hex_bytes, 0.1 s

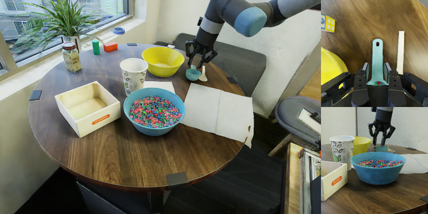R 183 372 709, -12 98 13, 97 14 -20, 30. Camera 417, 7 66 74, 100 -10 0

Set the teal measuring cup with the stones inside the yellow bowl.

7FF80180A800800800A5B
